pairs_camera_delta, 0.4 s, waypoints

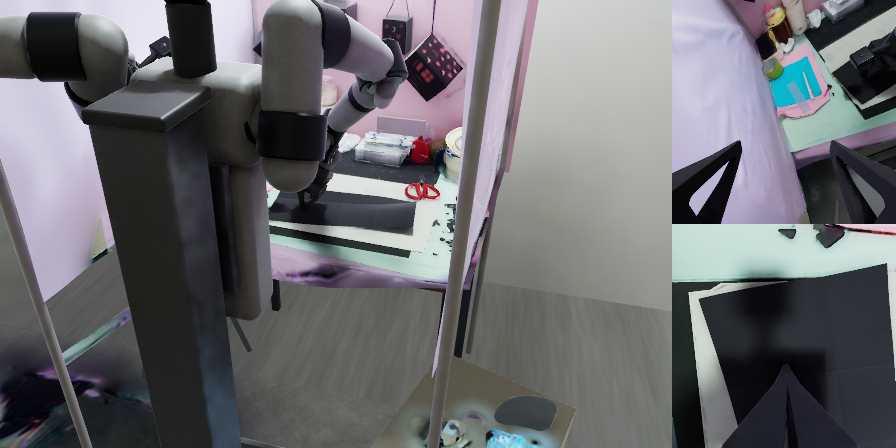R -80 -47 1442, -33 73 60, 34 -50 80, 0. L -367 -256 1210, 21 15 97, 74 62 -26, 89. Camera 720, 0 -86 -52

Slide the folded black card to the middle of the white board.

R: position x=+12 y=+1 z=+8 rotation rx=-0.5 ry=+0.4 rz=-0.3
